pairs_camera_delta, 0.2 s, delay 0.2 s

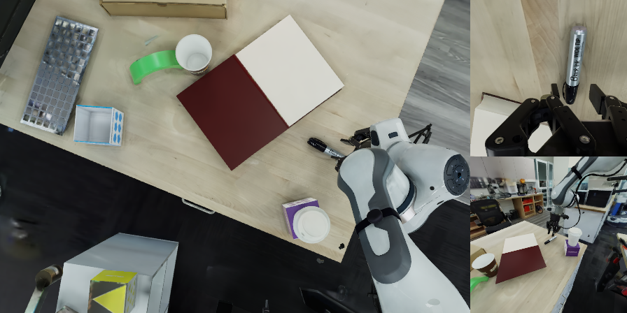R 267 -16 963, -30 -14 94, -50 87 -3, 44. Camera 1026, 0 -4 -100

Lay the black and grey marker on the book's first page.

position x=+0 y=+3 z=+0 rotation rx=-0.2 ry=+0.1 rz=+0.0 grip=-1
